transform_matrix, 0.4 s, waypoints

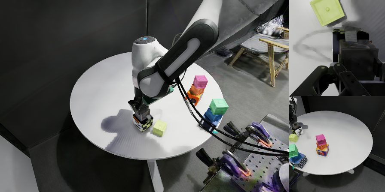R 580 202 125, -1 2 -100, 2 100 2, 48. Camera 218 488 676, 55 -45 -70, -62 -78 1
matrix: -1.000 0.024 -0.005 0.580 0.024 1.000 0.020 0.202 0.006 0.020 -1.000 0.125; gripper: 0.048

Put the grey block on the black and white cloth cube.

matrix: -1.000 -0.011 -0.002 0.582 -0.011 1.000 -0.002 0.199 0.002 -0.002 -1.000 0.127; gripper: 0.007
